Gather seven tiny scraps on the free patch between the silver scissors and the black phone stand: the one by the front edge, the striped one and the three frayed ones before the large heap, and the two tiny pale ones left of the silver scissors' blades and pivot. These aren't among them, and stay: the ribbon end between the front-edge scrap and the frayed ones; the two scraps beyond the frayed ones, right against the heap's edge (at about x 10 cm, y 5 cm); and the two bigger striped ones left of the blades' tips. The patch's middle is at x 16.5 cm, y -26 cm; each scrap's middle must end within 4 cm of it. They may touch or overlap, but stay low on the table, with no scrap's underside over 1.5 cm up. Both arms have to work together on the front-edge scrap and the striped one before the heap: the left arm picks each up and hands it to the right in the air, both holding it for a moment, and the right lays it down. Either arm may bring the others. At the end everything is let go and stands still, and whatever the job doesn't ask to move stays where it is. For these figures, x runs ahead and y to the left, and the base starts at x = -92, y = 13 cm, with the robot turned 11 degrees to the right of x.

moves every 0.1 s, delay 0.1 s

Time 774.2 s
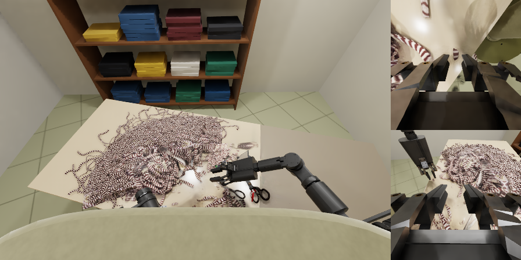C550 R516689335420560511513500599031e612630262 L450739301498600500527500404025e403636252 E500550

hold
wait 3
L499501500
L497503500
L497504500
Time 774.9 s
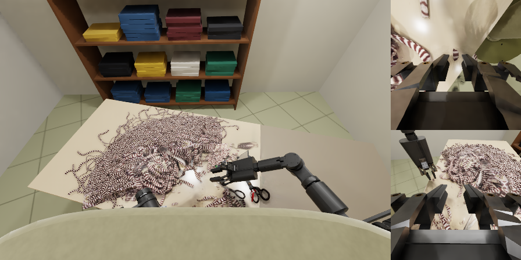C550 R516689335420560511513500599031e612630262 L450740301498600500527501404025e403636253 E500550

L498502500
L499502499
L500504499
L500504500
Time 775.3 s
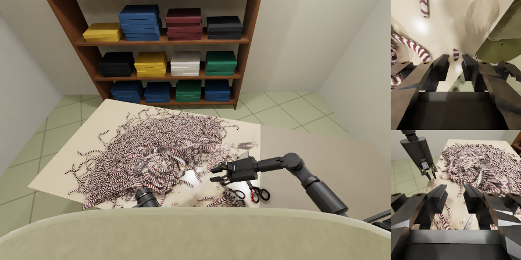C550 R516689335420560511513500599031e612630262 L450741301498600500527501404025e403636253 E500550

L500503500
L500503500
L500503500
L500503500
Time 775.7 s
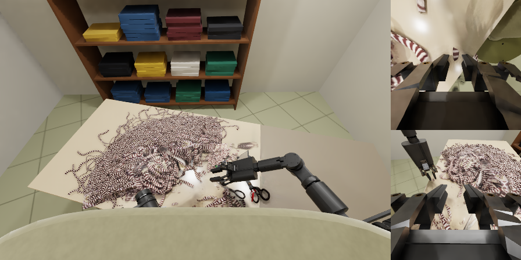C550 R516689335420560511513500599031e612630262 L449742300498600500527500404025e403636253 E500550

L500502500
hold
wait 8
L500501500500501499495
L500501500500501499495
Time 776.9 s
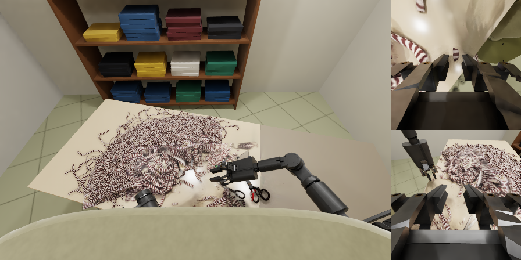C550 R516689335420560511513500599031e612630262 L449743301498600500527500404024e403636253 E500550

L500501500500500500494
L500501500500500500494
L500500500500500500495
L499500500500500500494
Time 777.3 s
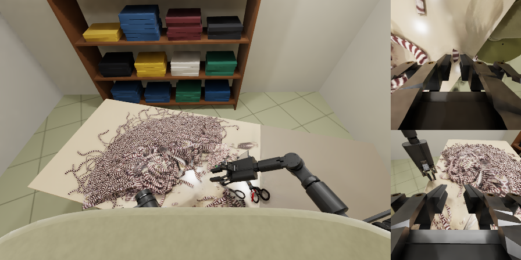C550 R516689335420560511513500599031e612630262 L450743301499600500527500404015e403636253 E500550

L500501500500500500495
L500501500500500500495
L500500500500500500495
L500500500500500500495
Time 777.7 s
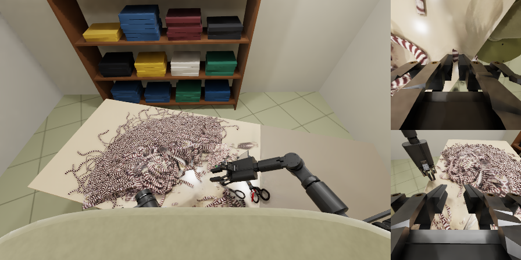C550 R516689335420560511513500599031e612630262 L450743301499600500527500404010e403636253 E500550

L500501500500500500495
L500501500500500500495
L500500500500500500495
L500500500500500500507
hold
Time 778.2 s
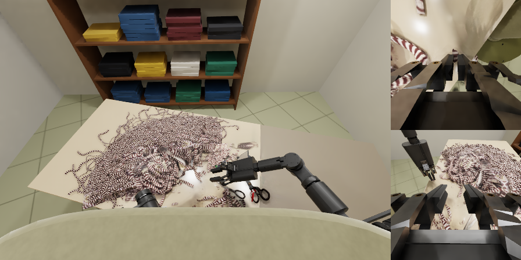C550 R516689335420560511513500599031e612630262 L450743301499600500527500404007e403636253 E500550

hold
L502492502500501498500
L505483504500502496500
L512478510500504493500
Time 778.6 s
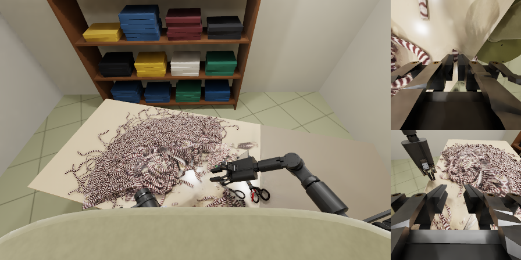C550 R516689335420560511513500599031e612630262 L451740301501600500526500403008e402636253 E500550

L518477515501506490500
L515484514501504492500
L511491510500502495500
L511493508500502496500
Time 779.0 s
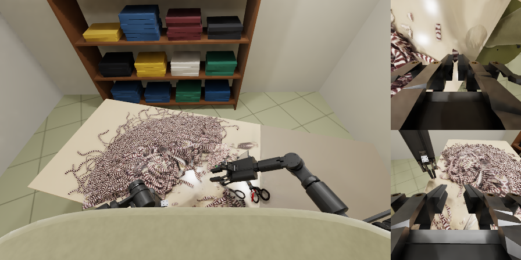C550 R516689335420560511513500599031e612630262 L456732306512599500519498402008e399635255 E500550

L509495508500502496500
L509495507500502496500
L509494508501502496500
L510494508501503496500
